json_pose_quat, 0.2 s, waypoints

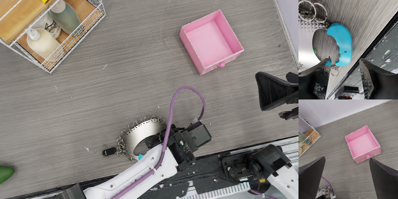R 208 -279 330, 98 -1 -20, -8 -93 -35, 85. L 97 -8 36, 0 1 -100, -94 -33 0, 51. Camera 141 5 764, 18 -4 -98, -22 -98 0
{"right": {"position": [0.208, -0.279, 0.330], "rotation": [0.113, -0.759, 0.147, -0.624], "gripper": 0.085}, "left": {"position": [0.097, -0.008, 0.036], "rotation": [0.005, -0.816, 0.578, 0.003], "gripper": 0.051}}

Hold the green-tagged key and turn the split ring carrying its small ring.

{"left": {"position": [0.097, -0.007, 0.028], "rotation": [0.006, -0.818, 0.576, 0.004]}}
